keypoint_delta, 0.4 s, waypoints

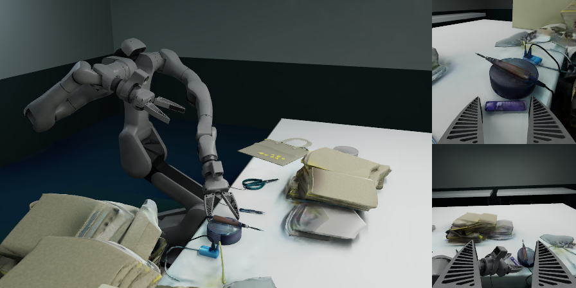R -152 423 1473, 87 38 -31, -35 3 -94, 119. L 29 787 1345, 21 56 -80, -97 -1 -26, 99. Camera 808, 0 34 94, 100 0 0

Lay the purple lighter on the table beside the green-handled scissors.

L498506499496500499505500501
